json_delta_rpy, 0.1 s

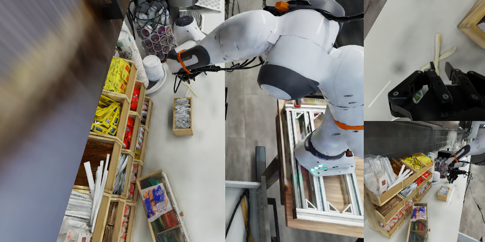R 542 -304 78, 1 -1 -100, 74 67 0, 28. Camera 393 352 932, 17 -44 -88, -98 -14 -12

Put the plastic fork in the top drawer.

{}
